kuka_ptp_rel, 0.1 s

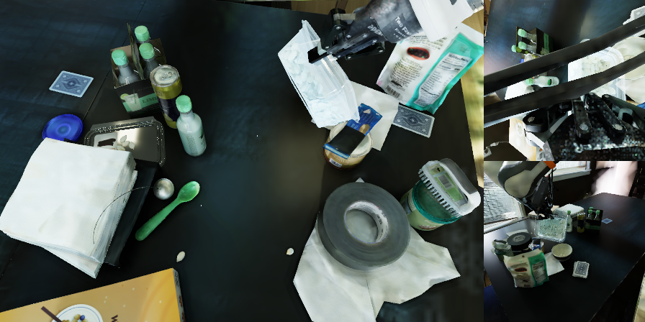R joints 22 36 -3 -85 -30 94 20, 610 75 220, -18 -62 -77, -23 78 -58, 9. Camera 999 -49 594, -46 0 -89, 0 100 0

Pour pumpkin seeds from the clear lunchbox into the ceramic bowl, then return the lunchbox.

PTP_REL {A1 1.51, A2 -2.05, A3 -0.35, A4 -3.61, A5 -1.92, A6 1.44, A7 4.97}
GRIP(0.2)
